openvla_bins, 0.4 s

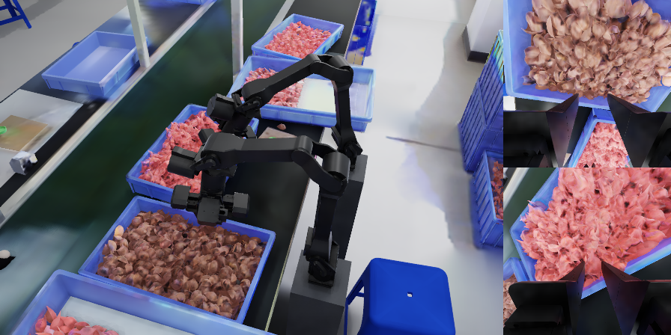R -103 -53 1317, -46 56 69, 78 -13 62, 20. L -109 130 1066, -14 69 71, -99 -14 -6, 43. Camera 968, -1 -73 -68

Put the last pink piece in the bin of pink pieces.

120 109 145 120 145 153 0 128 128 128 128 128 128 127
